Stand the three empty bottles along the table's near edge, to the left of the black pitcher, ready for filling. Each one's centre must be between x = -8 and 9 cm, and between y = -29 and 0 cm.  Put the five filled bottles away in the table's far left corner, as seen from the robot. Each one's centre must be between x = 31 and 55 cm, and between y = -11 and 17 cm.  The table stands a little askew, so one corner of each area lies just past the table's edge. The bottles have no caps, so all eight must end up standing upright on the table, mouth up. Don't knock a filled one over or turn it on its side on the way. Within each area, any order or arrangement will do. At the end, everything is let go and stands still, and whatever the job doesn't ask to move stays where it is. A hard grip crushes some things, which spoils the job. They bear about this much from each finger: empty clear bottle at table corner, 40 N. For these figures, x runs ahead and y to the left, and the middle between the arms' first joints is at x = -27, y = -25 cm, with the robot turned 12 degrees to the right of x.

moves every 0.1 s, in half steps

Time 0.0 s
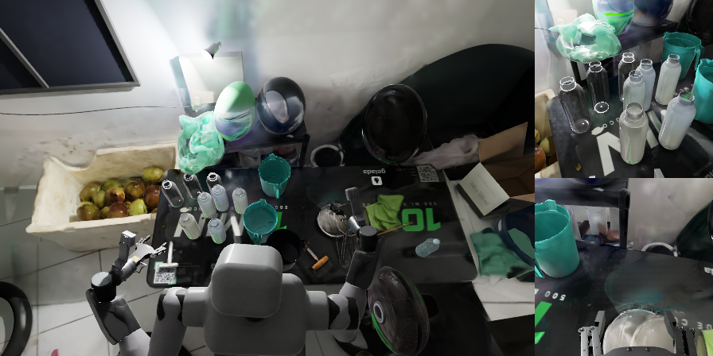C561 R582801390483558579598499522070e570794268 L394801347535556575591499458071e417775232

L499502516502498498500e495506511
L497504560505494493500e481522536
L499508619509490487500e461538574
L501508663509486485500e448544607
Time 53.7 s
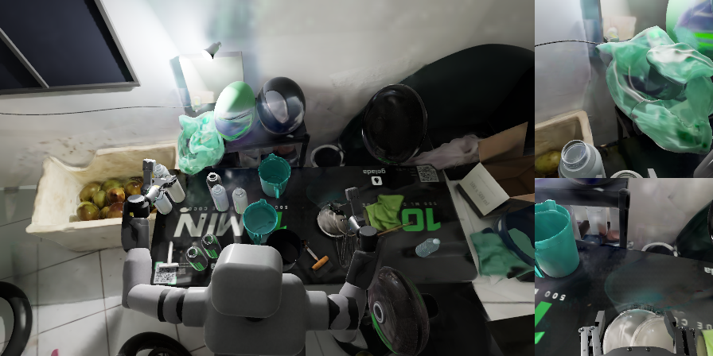C561 R582801390483558579598499522070e570794268 L390811427515557581598500482055e393776293

L500510496
L500508498
L502494496500500500515
L501480492500500500515
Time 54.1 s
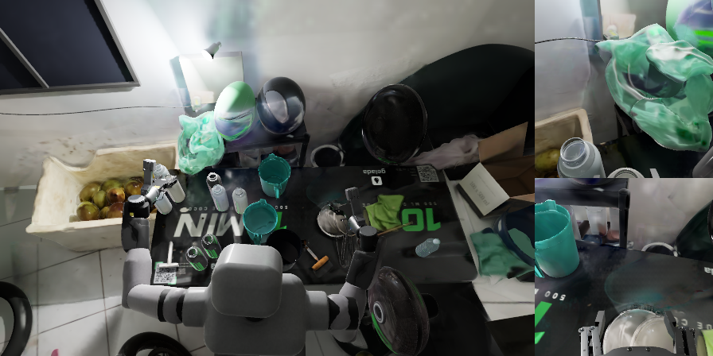C561 R582801390483558579598499522070e570794268 L391810426515557580598500482064e393776292

L497470492500500500509
L493468493
L495468492
L495478494
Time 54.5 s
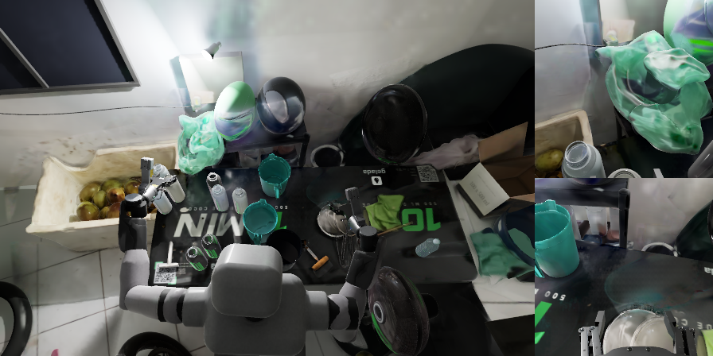C561 R582801390483558579598499522070e570794268 L390805425515558580598500482069e391775291

L496490498
hold
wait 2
L520498496500504502500e497500494
L577494485502514504500e494500482
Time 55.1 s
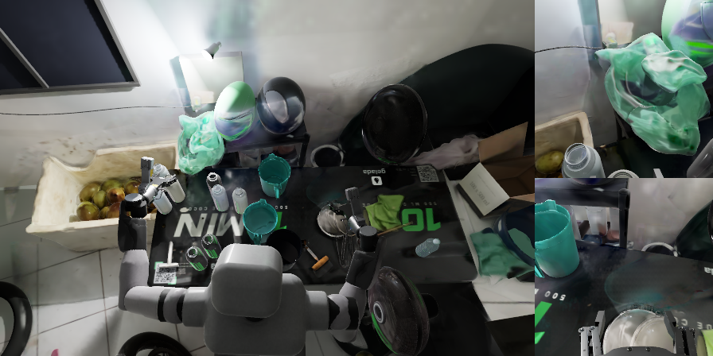C561 R582801390483558579598499522070e570794268 L393803424516557580598501480069e391775290

L651496462503528506500e491498469
L705504433500540504500e488496459
L721508408498542500500e486494459
L692508400496536496500e489492463
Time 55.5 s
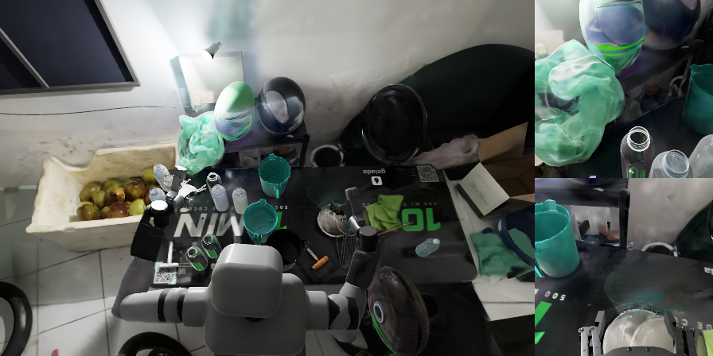C561 R582801390483558579598499522070e570794268 L432803410535557574590501457069e389774283

L628506424496526496500e492494477
L553504465498512500500e497498490
L511502491
hold
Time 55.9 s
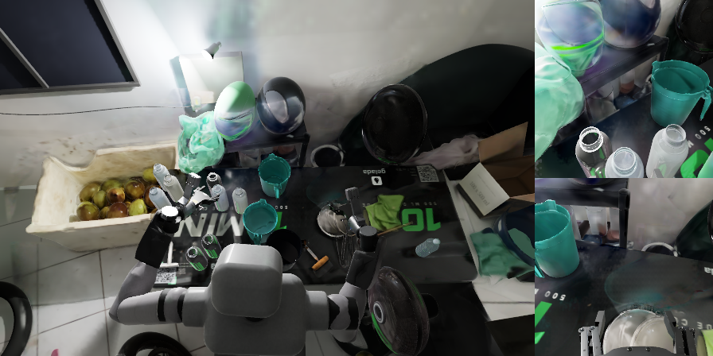C561 R582801390483558579598499522070e570794268 L443803403542557571586500449069e388774281

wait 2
L505510510
L510516517
L514516521
L516514523
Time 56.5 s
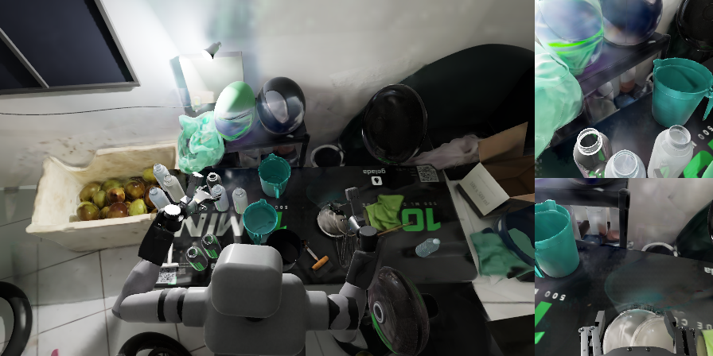C561 R582801390483558579598499522070e570794268 L444807406541558570586500449069e390775283

L516516523
L512512519
L510510517
L512510519
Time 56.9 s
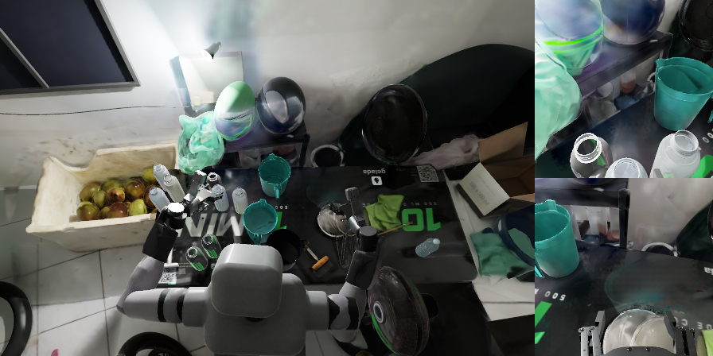C561 R582801390483558579598499522070e570794268 L446810410541558570586501449069e392777287

L514512517
L511508515
L509506513500500498490
L509506513502500498490
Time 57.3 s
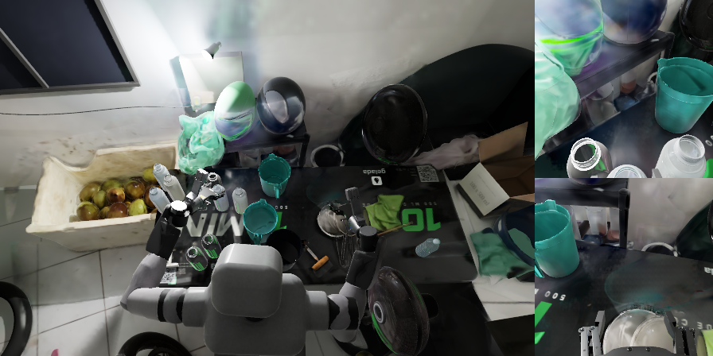C561 R582801390483558579598499522070e570794268 L448812413541558571586500450063e394778289

L509504507502500500460
L506500501500500500460
L502498502500500500460
L502498502500500498466
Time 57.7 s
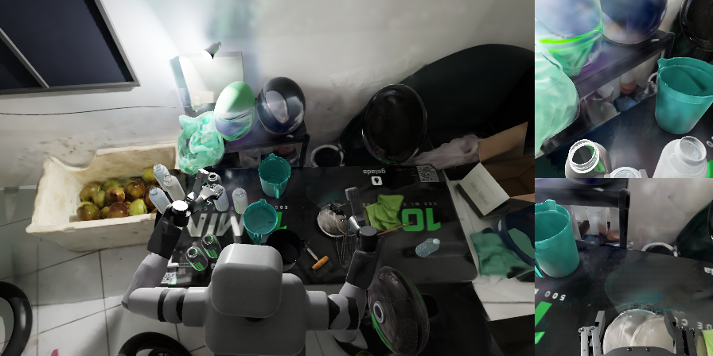C561 R582801390483558579598499522070e570794268 L448812413541558571586500450035e394778290

L502496502500500498466
L502498502500500500466
L502492502
L502486502
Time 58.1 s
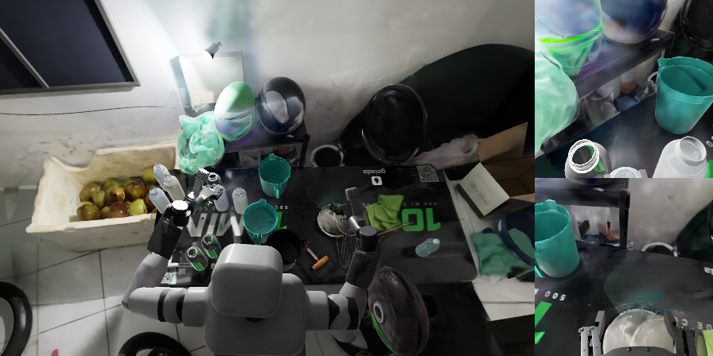C561 R582801390483558579598499522070e570794268 L449812413541558570586500450035e394778290

L502474502
L500462504
L497454508
L495452509
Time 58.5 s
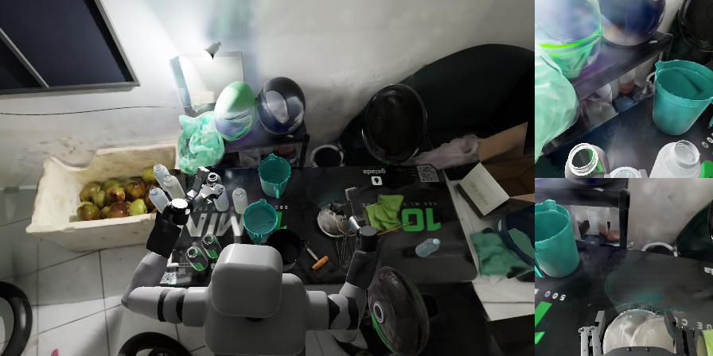C561 R582801390483558579598499522070e570794268 L449808412541559569586499449035e394778290

L497466506
L499478506
L499486506
L499488506
L499488506
L498488504
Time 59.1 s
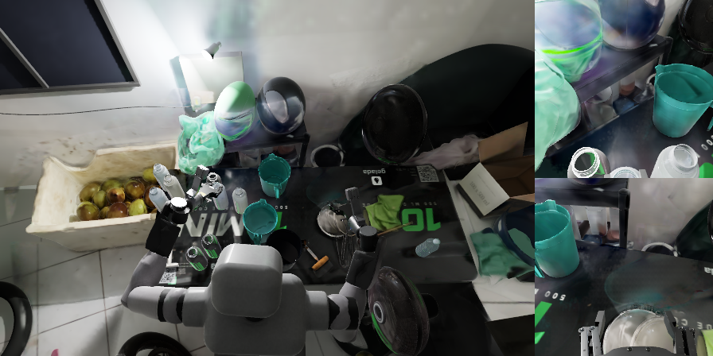C561 R582801390483558579598499522070e570794268 L449806412541559570586500450035e394777291

L498490504
L498492504
L498496502
hold
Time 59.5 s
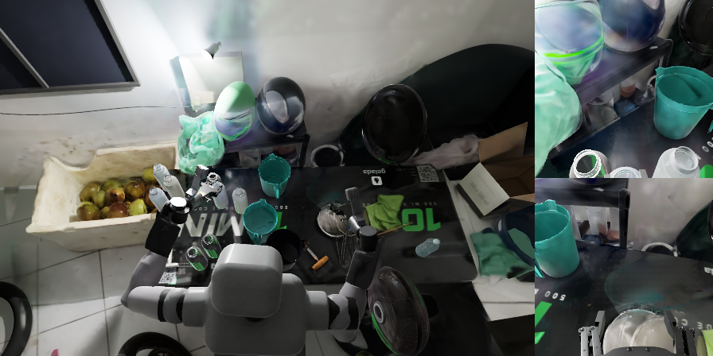C561 R582801390483558579598499522070e570794268 L449805413541558570586500450035e394777291

hold
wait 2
L495498488
L490496479
L486498473
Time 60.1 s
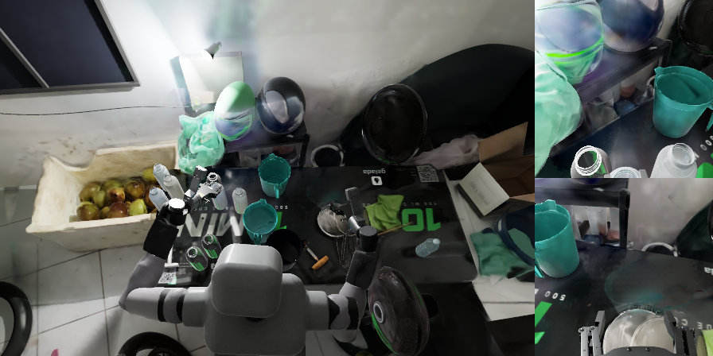C561 R582801390483558579598499522070e570794268 L447804411541558571586500450035e392777289

L490500481
L483502490
L475502494
L467502495
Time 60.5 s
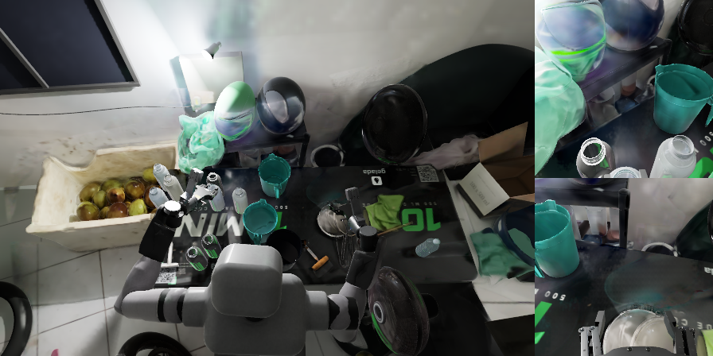C561 R582801390483558579598499522070e570794268 L444803409541558571586500449035e390775286

L473504494
L474504496
L472504499
L468504501
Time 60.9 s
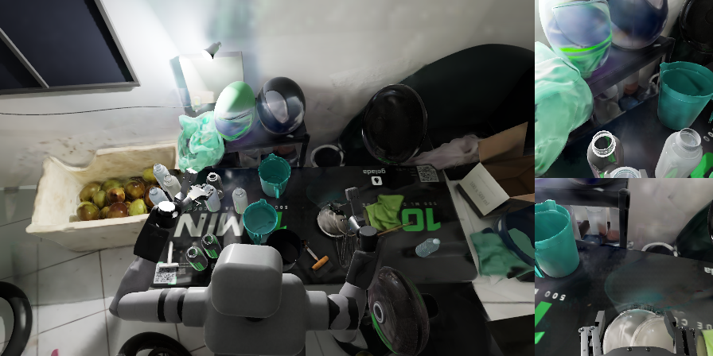C561 R582801390483558579598499522070e570794268 L439803408541558571586500449035e388773284

L474506500
L474506502
L472504505
L466504505
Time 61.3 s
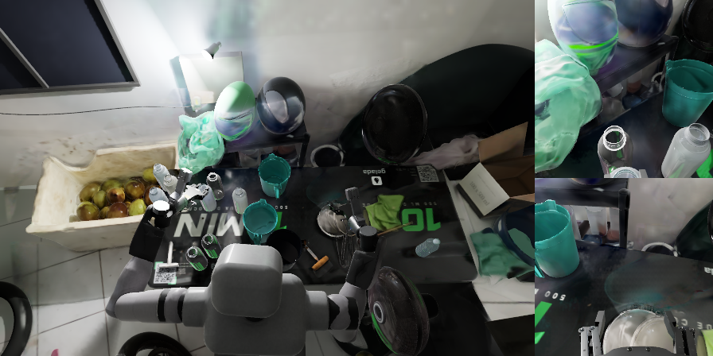C561 R582801390483558579598499522070e570794268 L434803409541558571586500449035e386771284

L472502505
L472504505
L472504507
L468502507
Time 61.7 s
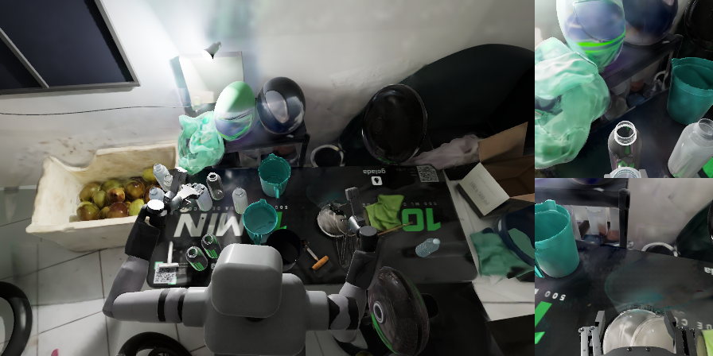C561 R582801390483558579598499522070e570794268 L428804410541558570586500449035e384769284

L474500506
L475500508
L473500509
L467500509
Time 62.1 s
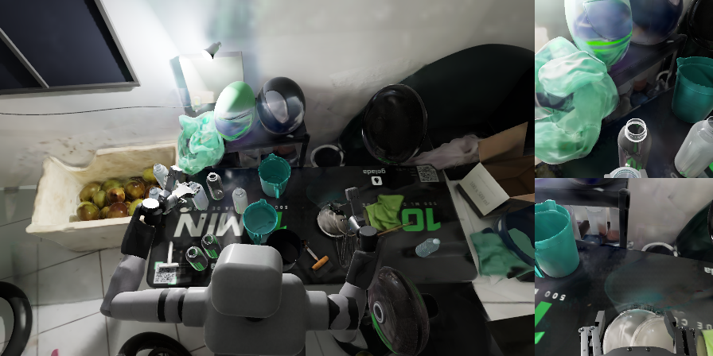C561 R582801390483558579598499522070e570794268 L423804411541558570586500449035e383767284

L472500507
L473500509
L473500509
L467502511
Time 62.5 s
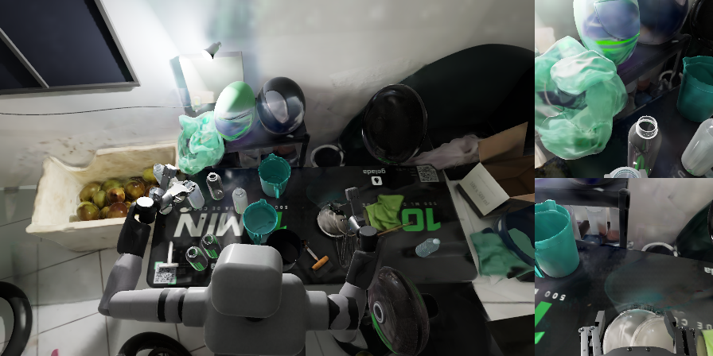C561 R582801390483558579598499522070e570794268 L418803413541558571586500449035e382766285

L474502506
L474502506
L474504506
L469504509
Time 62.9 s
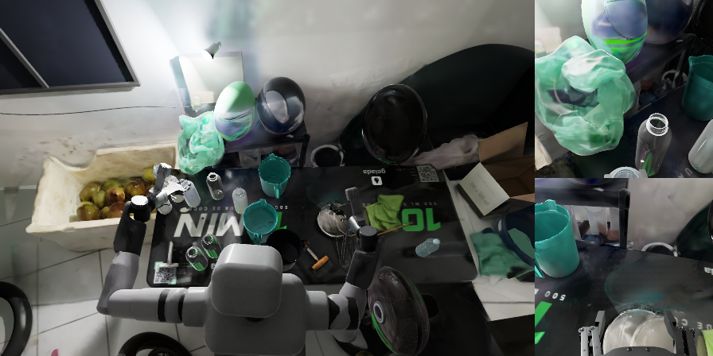C561 R582801390483558579598499522070e570794268 L413803415541558571586500450035e381764286

L474504506
L486514503
L496526500
L502534498
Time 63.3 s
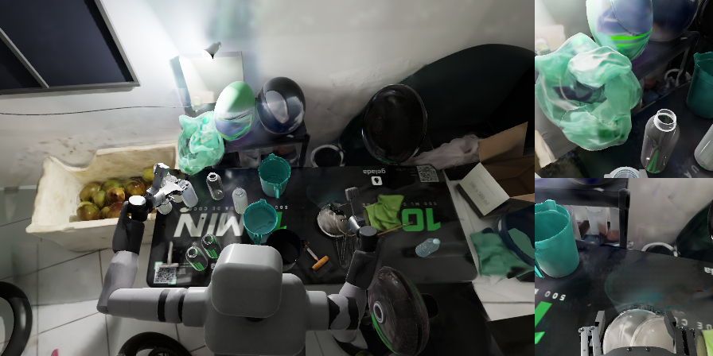C561 R582801390483558579598499522070e570794268 L410806415541558571586501450034e381764287

L502534498
L502530498
L502520498
L502516498
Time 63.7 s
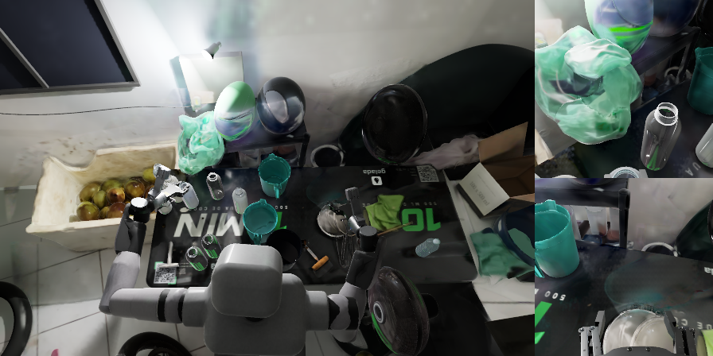C561 R582801390483558579598499522070e570794268 L411810415541558571586501450034e382766287

L500520500
L502516498500502498522
L502508498500502498522
L500504498498500500519
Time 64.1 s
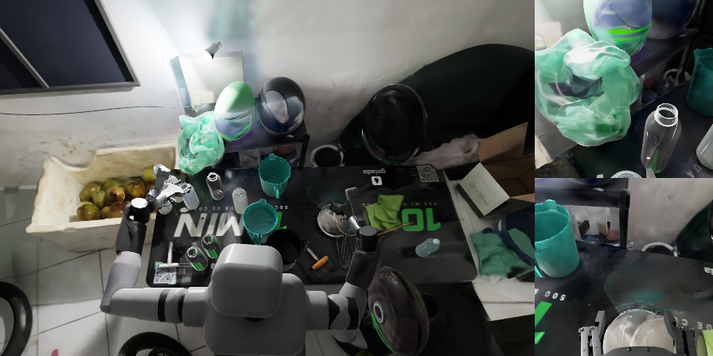C561 R582801390483558579598499522070e570794268 L411810416542556571586501449053e383766287

L499514494
L499514494
L497514494
L499514494
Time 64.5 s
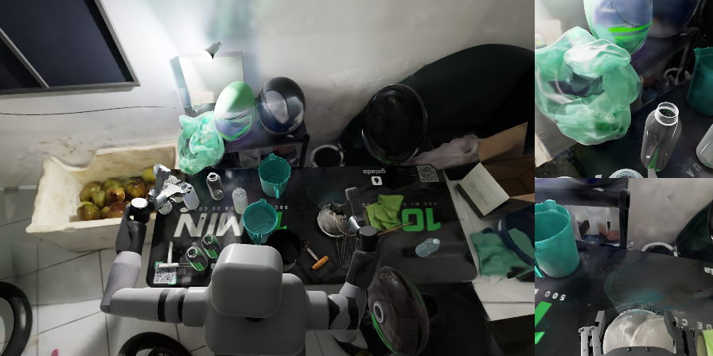C561 R582801390483558579598499522070e570794268 L411811416542557571586500449055e383766287

L497498494498500500514
L497482492500500500514
L495470494500500500509
L495470494
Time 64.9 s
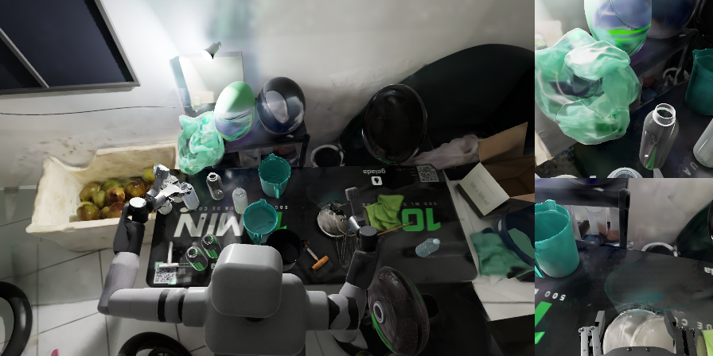C561 R582801390483558579598499522070e570794268 L410808415542557570586500449069e382765286

L495470492
L495478494
L498490498
L500498498
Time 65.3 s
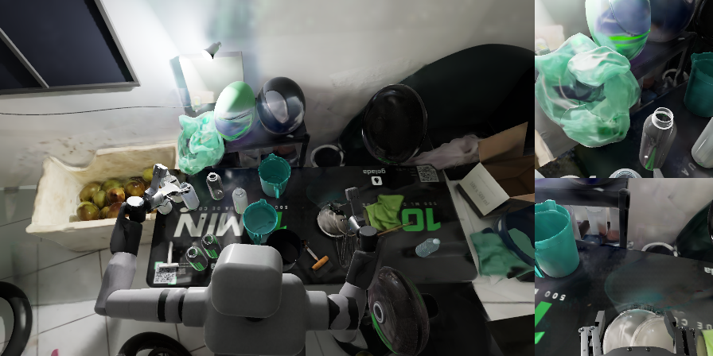C561 R582801390483558579598499522070e570794268 L410804414542557570586500449069e380763285

hold
hold
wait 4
L531504509e511514509
L603508525500498498500e533538531
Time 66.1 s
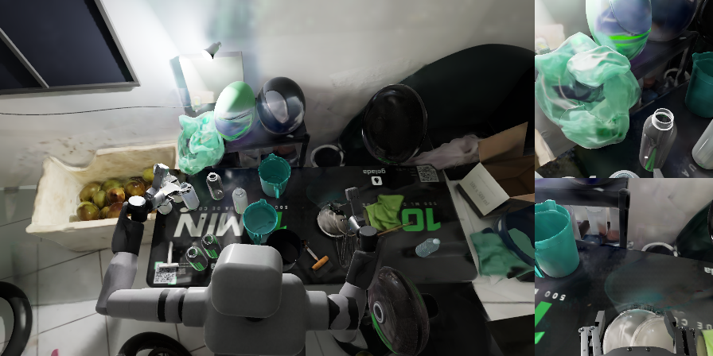C561 R582801390483558579598499522070e570794268 L413805415540558571587500451069e382765287

L670498535e551554552
L659486526502506498500e547544550
L583482512504506500500e525520528
L521492506
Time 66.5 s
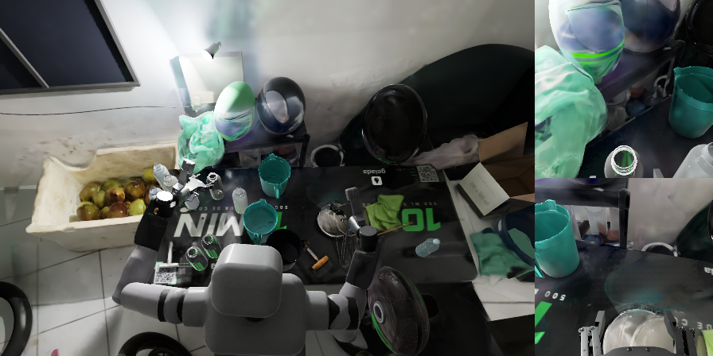C561 R582801390483558579598499522070e570794268 L436804419542557571586500449069e389772293

hold
hold
hold
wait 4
L505506508
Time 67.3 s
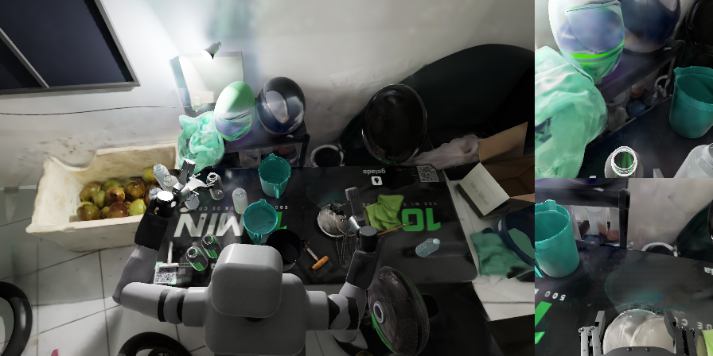C561 R582801390483558579598499522070e570794268 L436804419541557571586501449069e389772294

L510514517
L514516521
L516514521
L516514521
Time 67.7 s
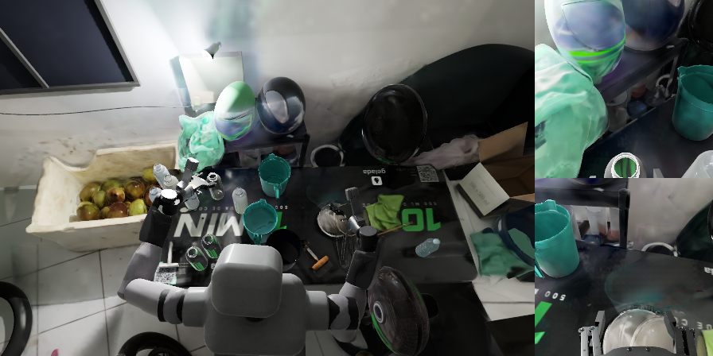C561 R582801390483558579598499522070e570794268 L438807423541558571586501450069e392773297

L514512517
L511512515
L512512517
L512512517
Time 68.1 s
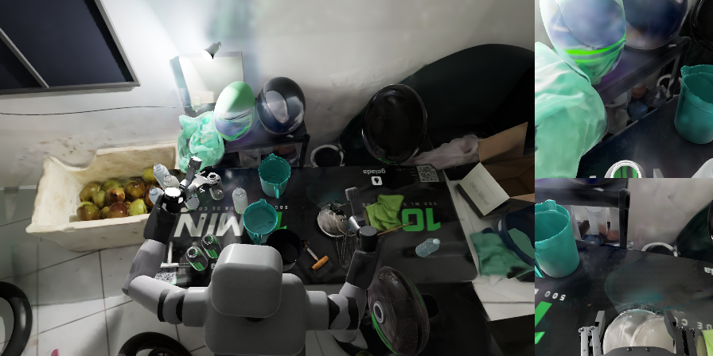C561 R582801390483558579598499522070e570794268 L440810427541558571586501450069e394774300

L509508513
L509506511500500498490
L509506511500500498490
L507502507500500500460
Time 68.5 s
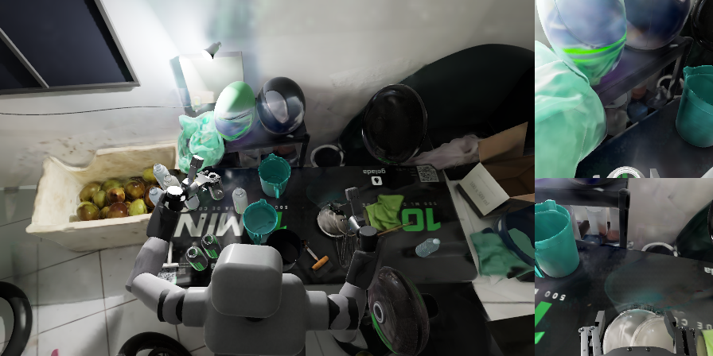C561 R582801390483558579598499522070e570794268 L442812429541558571586500450055e396775303

L502498502500502500460
L500498500500502500460
L498500500500500500465
L498500500500500500465
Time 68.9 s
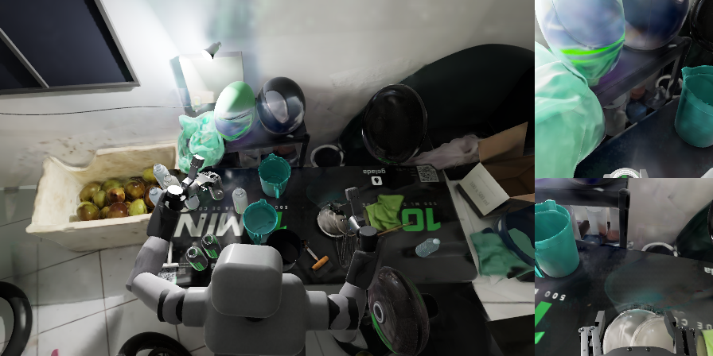C561 R582801390483558579598499522070e570794268 L442812429542558570586500449036e396775303

L498500500500500500465
L498494500
L498488500
L500476500
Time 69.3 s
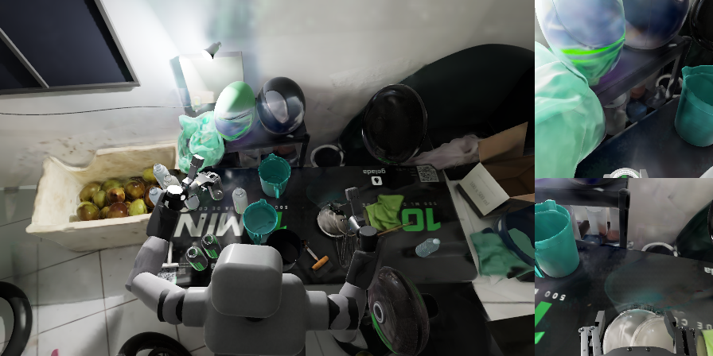C561 R582801390483558579598499522070e570794268 L442811429542558570586500449036e396775303

L500466502
L500462504
L500464502
L500476502
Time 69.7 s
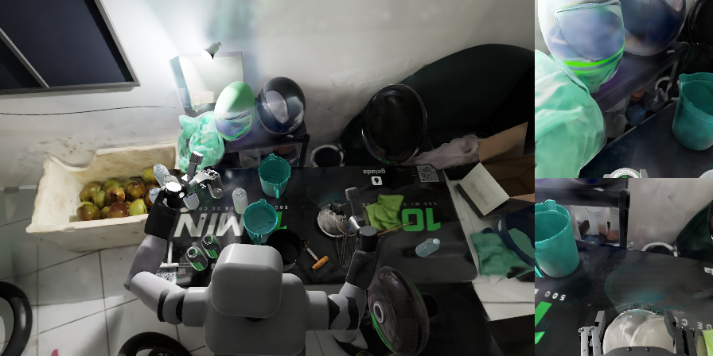C561 R582801390483558579598499522070e570794268 L442805429542558570586500449036e395774304

L498488502
L498496500
hold
hold
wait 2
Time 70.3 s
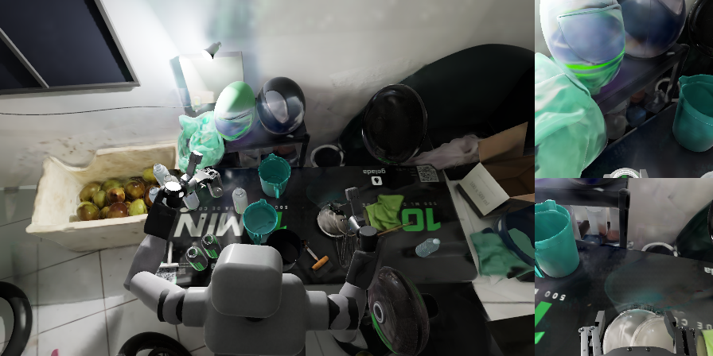C561 R582801390483558579598499522070e570794268 L442804429542558570586500449036e394773303

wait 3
L503502490502504500490e495500490
L514504459504514502490e479496468
L534506413506530503490e461486441
L556510364506546503490e445472421
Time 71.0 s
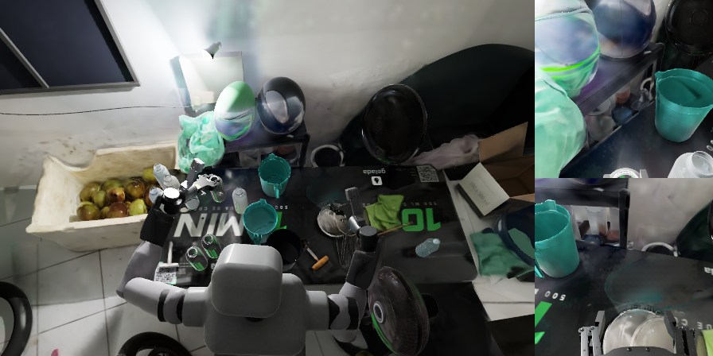C561 R582801390483558579598499522070e570794268 L448804417552555565577502436036e389771296

L576514320505560506490e438456411
L589518287499570506490e440440415
L595516268494572505490e445430429
L584510273492568503490e455430446
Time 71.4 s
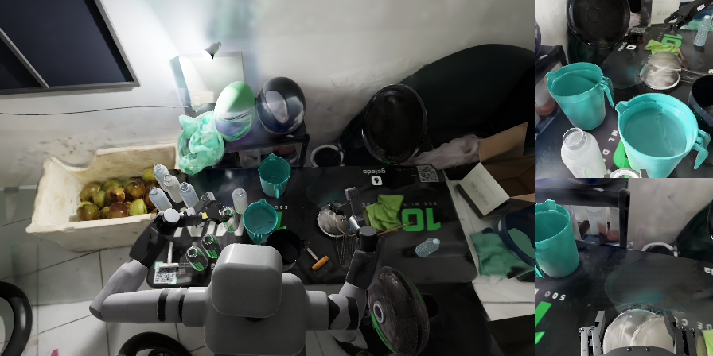C561 R582801390483558579598499522070e570794268 L466805374576556533538504407036e378760281

L565506305490558501490e469440465
L537504376492536501490e482462482
L513502449496514500490e493484493
L503500488
